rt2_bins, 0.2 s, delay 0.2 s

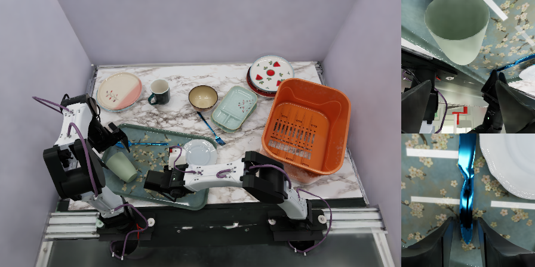R 144 122 27, 58 8 -81, 11 -99 -2, 32. L 210 338 123, -14 -15 -98, 70 -72 1, 87. Camera -167 35 948, 49 0 -87, -1 -100 -1

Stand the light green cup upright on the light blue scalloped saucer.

0 127 126 140 127 129 129 161 128 128 128 128 128 128 2
